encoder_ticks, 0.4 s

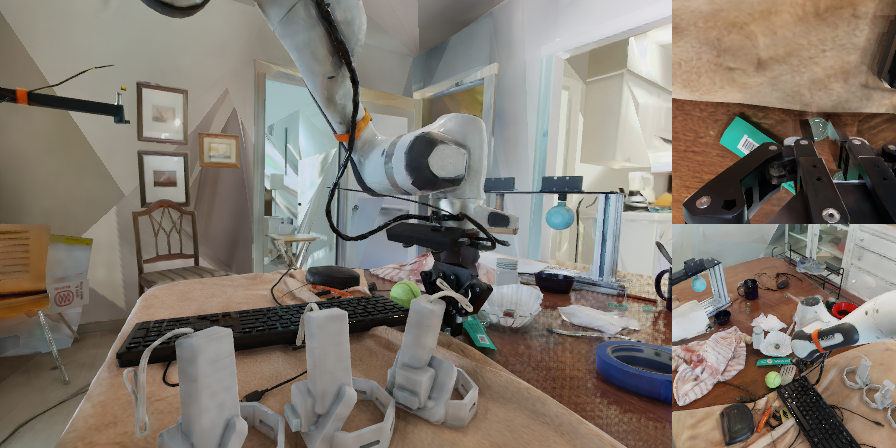R joints 0 46 -11 -90 10 137 -3, 693 -107 19, 1 -1 -100, 21 98 -1, 18. Camera 173 -392 228, 66 75 -7, 75 -66 3
2052,2576,1923,1022,2161,3602,2012,18

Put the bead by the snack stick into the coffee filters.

2058,2536,1910,1087,2153,3554,2025,0
